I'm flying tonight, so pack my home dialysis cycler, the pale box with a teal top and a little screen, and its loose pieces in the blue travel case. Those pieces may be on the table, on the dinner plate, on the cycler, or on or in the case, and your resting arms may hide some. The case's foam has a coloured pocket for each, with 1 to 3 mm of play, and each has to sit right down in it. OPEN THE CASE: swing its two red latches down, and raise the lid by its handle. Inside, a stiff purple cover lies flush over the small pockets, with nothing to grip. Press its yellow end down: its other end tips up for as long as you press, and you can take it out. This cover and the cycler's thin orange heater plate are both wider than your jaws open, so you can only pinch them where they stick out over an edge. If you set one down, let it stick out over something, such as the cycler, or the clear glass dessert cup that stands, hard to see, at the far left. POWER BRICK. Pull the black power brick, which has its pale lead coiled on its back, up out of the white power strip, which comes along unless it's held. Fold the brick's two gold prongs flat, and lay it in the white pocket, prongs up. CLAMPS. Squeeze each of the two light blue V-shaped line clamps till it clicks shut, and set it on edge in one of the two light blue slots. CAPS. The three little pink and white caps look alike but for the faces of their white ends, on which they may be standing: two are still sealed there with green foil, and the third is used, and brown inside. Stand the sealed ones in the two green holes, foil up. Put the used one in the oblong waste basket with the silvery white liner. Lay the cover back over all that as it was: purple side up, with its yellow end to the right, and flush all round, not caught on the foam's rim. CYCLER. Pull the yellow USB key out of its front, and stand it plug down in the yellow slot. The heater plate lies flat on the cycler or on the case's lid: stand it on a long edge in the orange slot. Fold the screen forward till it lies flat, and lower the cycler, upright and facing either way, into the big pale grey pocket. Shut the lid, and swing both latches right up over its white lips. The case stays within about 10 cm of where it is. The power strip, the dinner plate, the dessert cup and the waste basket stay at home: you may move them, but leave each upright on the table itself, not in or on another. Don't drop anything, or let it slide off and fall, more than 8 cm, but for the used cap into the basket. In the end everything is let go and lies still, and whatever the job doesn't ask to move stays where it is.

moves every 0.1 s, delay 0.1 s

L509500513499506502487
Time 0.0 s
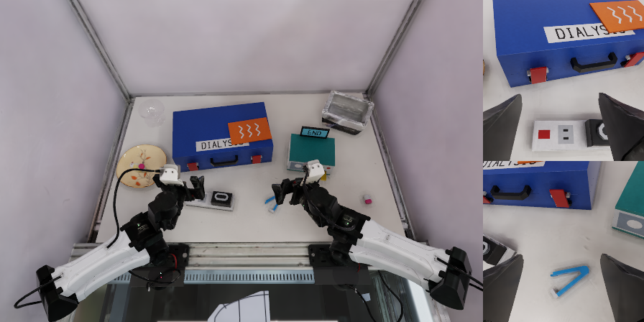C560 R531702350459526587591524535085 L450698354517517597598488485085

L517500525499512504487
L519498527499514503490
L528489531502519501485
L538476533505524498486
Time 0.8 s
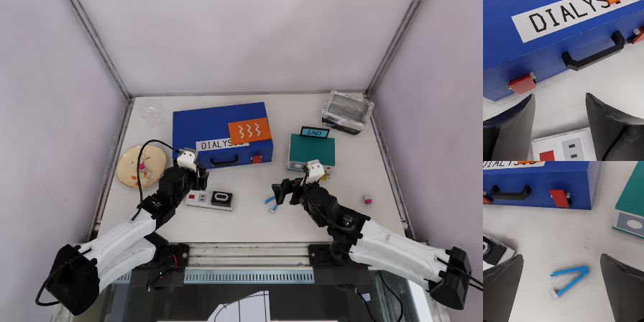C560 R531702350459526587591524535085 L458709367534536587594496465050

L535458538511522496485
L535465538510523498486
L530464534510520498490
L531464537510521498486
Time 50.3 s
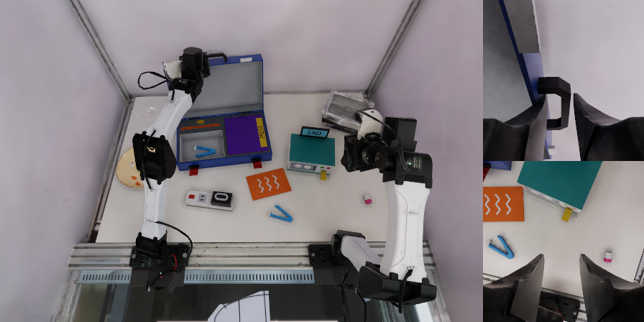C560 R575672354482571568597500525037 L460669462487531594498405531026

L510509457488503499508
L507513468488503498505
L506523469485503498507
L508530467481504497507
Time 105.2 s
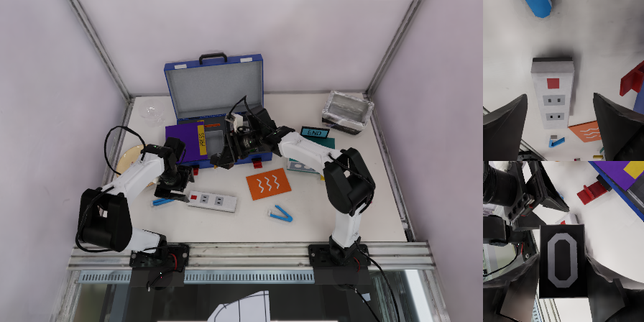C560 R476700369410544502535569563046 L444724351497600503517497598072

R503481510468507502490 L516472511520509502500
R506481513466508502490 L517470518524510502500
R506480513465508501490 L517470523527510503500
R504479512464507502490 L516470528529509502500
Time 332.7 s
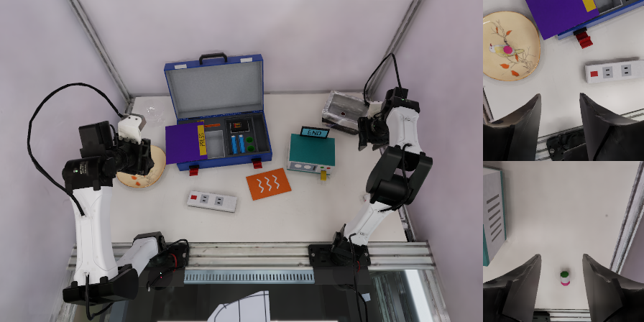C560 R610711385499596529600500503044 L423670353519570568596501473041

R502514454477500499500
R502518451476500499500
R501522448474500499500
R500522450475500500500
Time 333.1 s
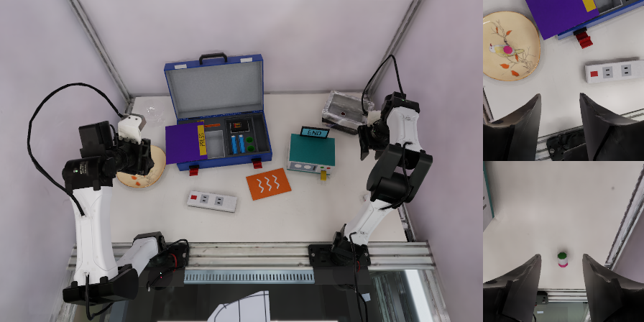C560 R611714377501599514600499504044 L423670353519570568596501473041

R500527445473500500500
R500527446473500500500
R500525446474500500500
R499517457479499500500
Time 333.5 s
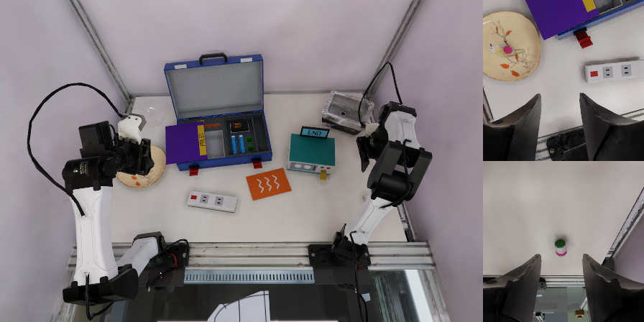C560 R612721367501600497600499504044 L423670353519570568596501473041

R499514460481499500500
R498511463482499500500
R498512462482500501500
R497512463482500501500
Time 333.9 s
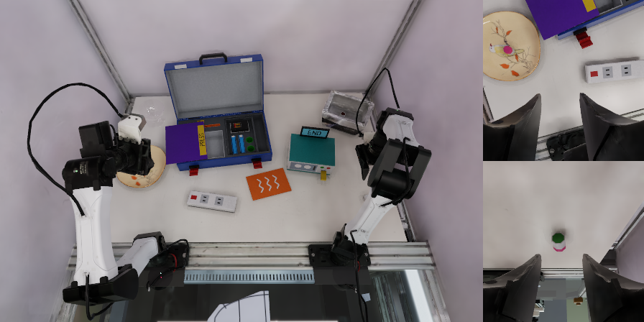C560 R613725362502599487600498505044 L423670353519570568596501473041

R497510464483500501500
R497507466484499501500
R497506468485499501500
R497506468485499501500
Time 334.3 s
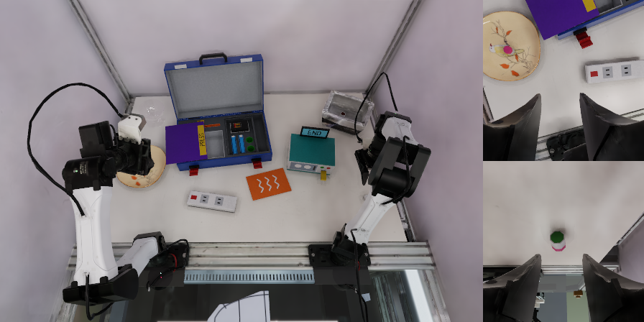C560 R613727358502598481600499505044 L423670353519570568596501473041

R496507467484500501500
R496505469486500501500
R496503472487500501500
R496500475488500501500
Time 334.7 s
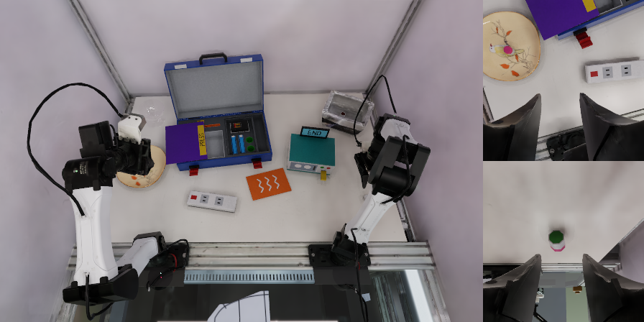C560 R613729356502597477600499505044 L423669353519570568596501473041

R496499476489500501500
R495499477489500501500
R495499477490500501500
R495499479490500501500
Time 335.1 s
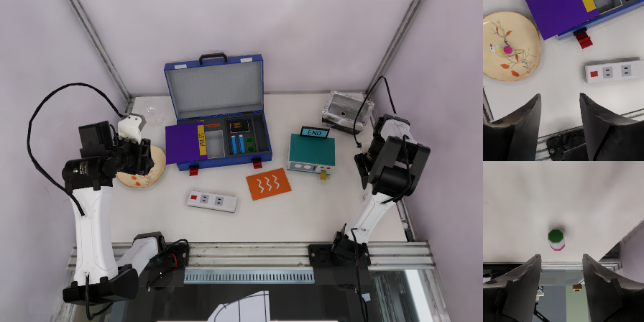C560 R613730355503597474600499506044 L423669353519570569596501473041

R496499483493500501500
R498498491496500501500
R499499496
hold
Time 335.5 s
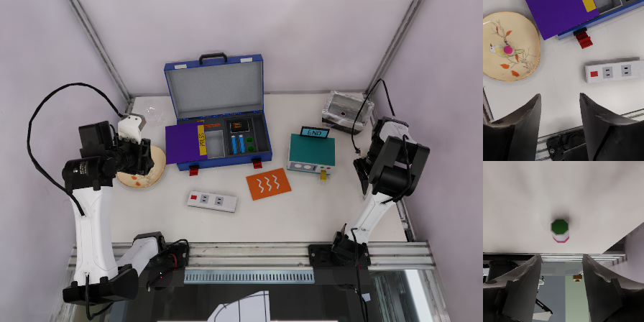C560 R612729350502594467600500506044 L423669353519570569596501473041

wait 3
R499507501501499500500
R498513501501497499500
R498514502501497499500
R500516504502496499500
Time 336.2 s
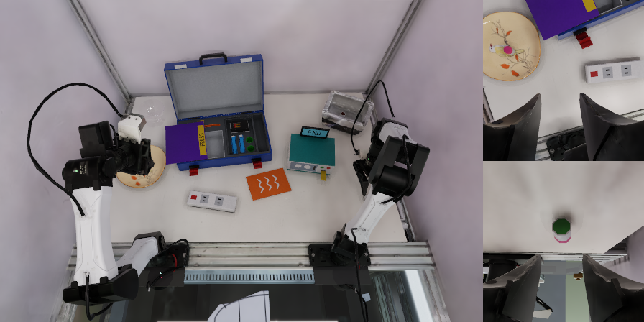C560 R612731348501594465600501506044 L423669353519570569596501473041

R502515507502496499500
R501516506502496499500
R500514506502496500500
R500513506502496499500
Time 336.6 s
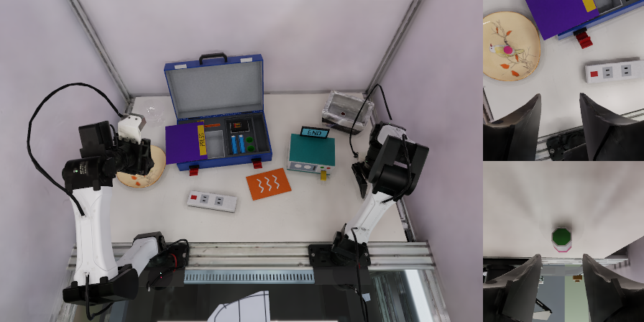C560 R612734348502594465600501507044 L423669353519570569596501473041

R500513507502496499500
R500514506502496499500
R500514506502497500500
R500511506502497500500
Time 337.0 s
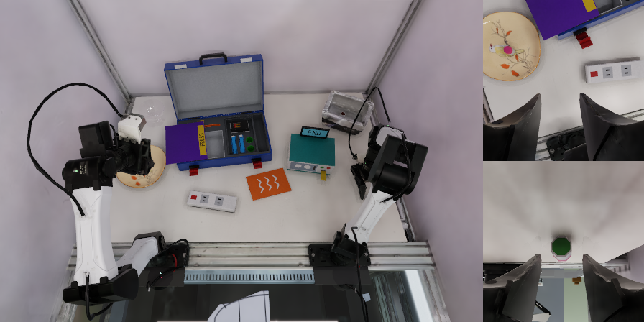C560 R612737348502594466600501507044 L423669353519570569596501473041

R500508507502497500500
R500506506502497500500
R499505505501497500500
R499505505501497500500
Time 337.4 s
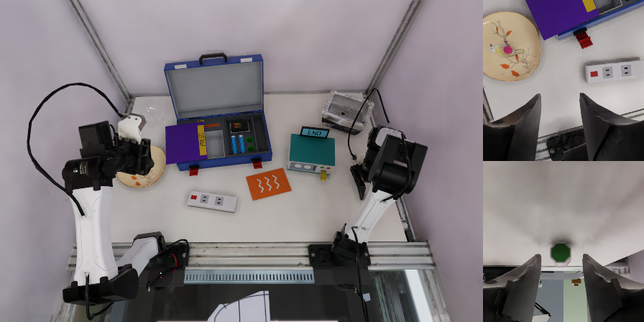C560 R612738348502594466600500508044 L423669353519570569596501473041

R499504505501497500500
R499504504
R499502503
hold
hold
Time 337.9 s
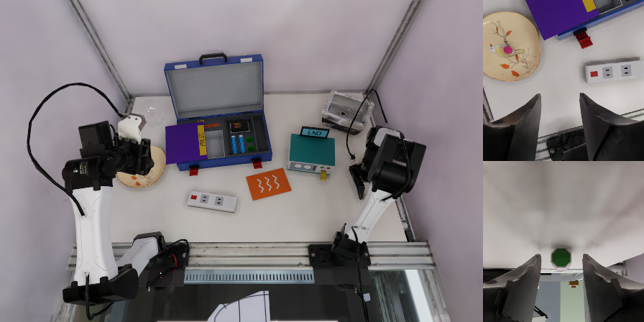C560 R612739349503594467600500510044 L423669353519570569596501473041

hold
hold
hold
R500500499500500500460
R500500500500500500460
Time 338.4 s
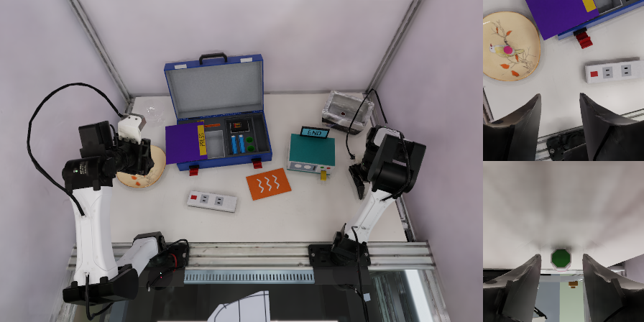C560 R612739349503594467599500510038 L423669353519570569596501473041

R500500500500500500469
R500499500500500500480
R500499500500500500480
R500499500500500500480
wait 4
R496485503502501499490
R492470505504502499490
R476457514510504498490
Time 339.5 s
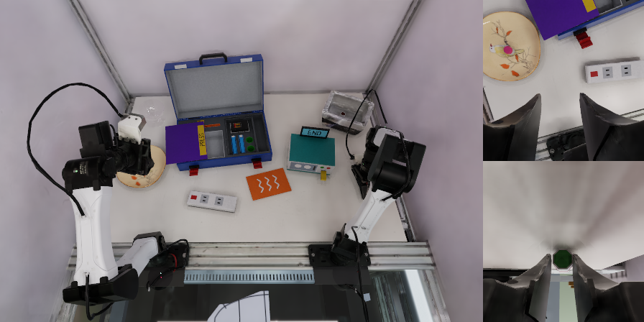C560 R612739349503594467599500510021 L423669353519570569596501473041

R464445524518507496490
R453441532524510495490
R447442534526512496490
R445448533525515497490
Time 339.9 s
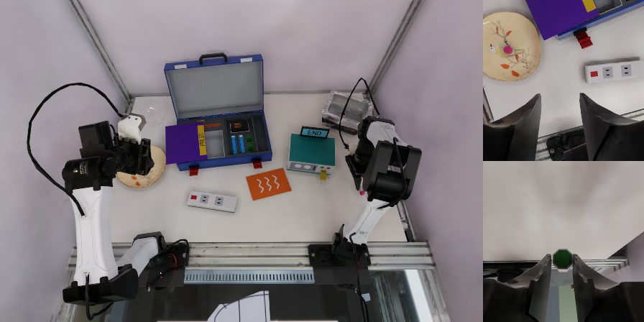C560 R602726355508598480599494512021 L423669353519570569596501473041

R445453532525516498490
R449461530524516499490
R454466529523516499490
R461470528522515500490
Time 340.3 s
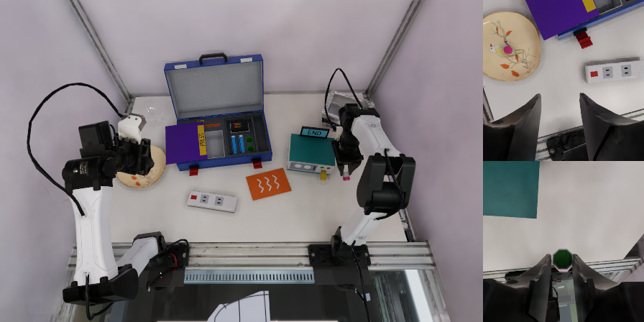C560 R586715364512599499599488504021 L423669353519570569596501473041

R463473531523515499490
R463475533525515498490
R465475534526514498490
R464475537527514498490
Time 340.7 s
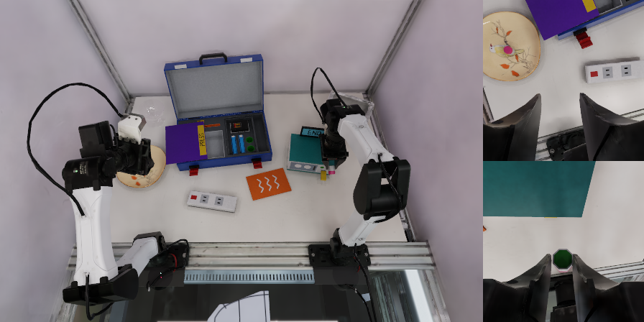C560 R573711368515598510599485496021 L423669353519570569596501473041

R464475540529514498490
R466475540528514498490
R464476541529514499490
R463476542529514499490
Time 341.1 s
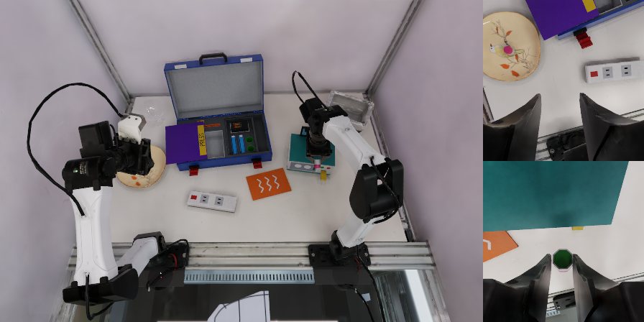C560 R562709374520595525598482488021 L423669353519570569596501473041

R465478542528514500490
R463481542527514499490
R463483543527514499490
R465483541526513500490
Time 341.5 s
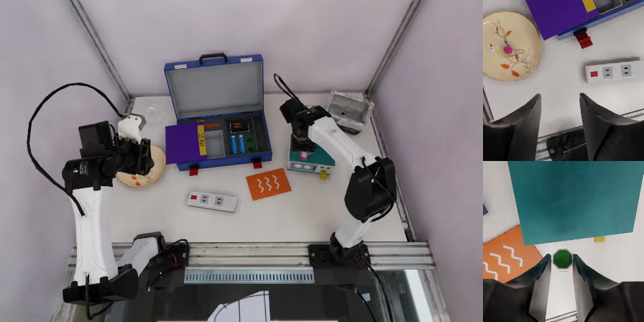C560 R550706381526587541596481479021 L423669353519570569596501473041

R463483541527513500490
R463483542528514501490
R464483541528513501490
R463488541528513501490
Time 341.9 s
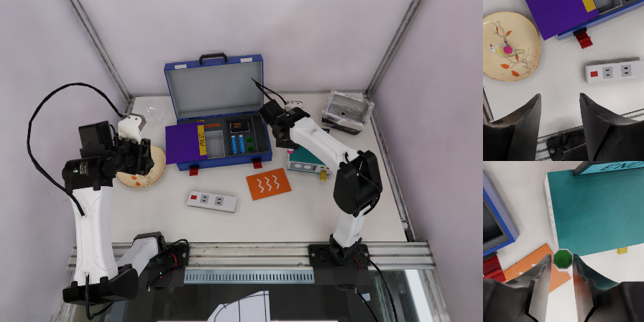C560 R539706389532578553594481471021 L423669353519570569596501473041

R463491540528513501490
R464491540528513501490
R463494539529512501490
R463495539529512502490
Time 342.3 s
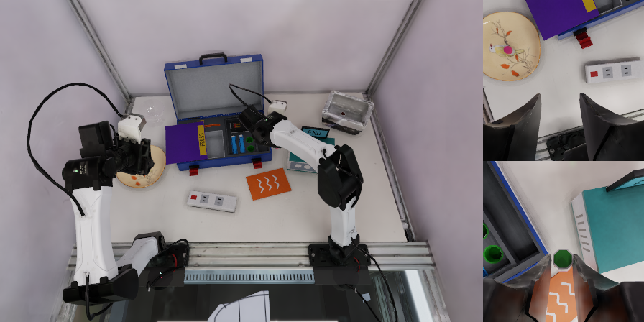C560 R529708395538569562591482464021 L423669353519570569596501473041

R469493536527511503490
R470493535526511503490
R471492533526511503490
R470492532526511503490
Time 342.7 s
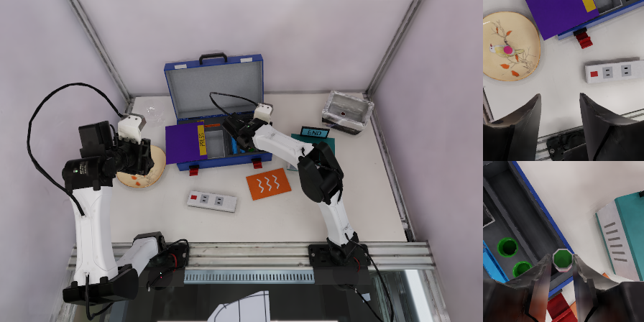C560 R518714403545555570588485456021 L423669353519570569596501473041

R471494529524509503490
R480491523520508503490
R484489521519508503490
R486486520518507504490
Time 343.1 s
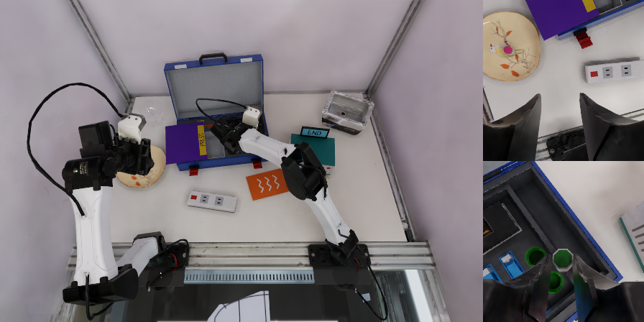C560 R510718408548545575586489451021 L423669353519570569596501473041

R486487519517507503490
R488490515515506502490
R491489513513505502490
R496491509511504502490
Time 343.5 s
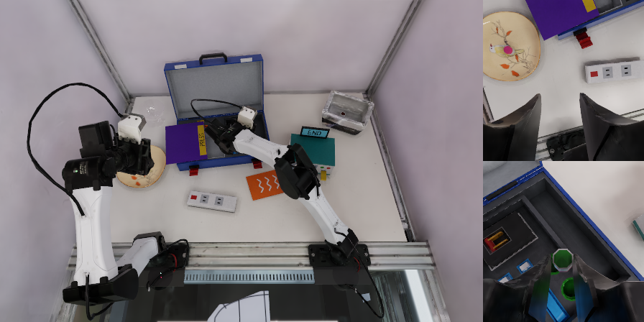C560 R506719412551539577585494447021 L423669353519570569596501473041

R499490508510504503490
R499492508509504503490
R499496508509504503490
R499498508508503503490
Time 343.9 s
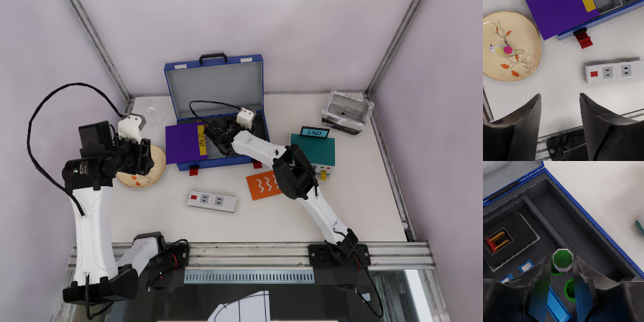C560 R505719412551537577584495447021 L423669353519570569596501473041

R499497507508503503490
R499496507508503503490
R500495506507503502490
R500495506507503502490
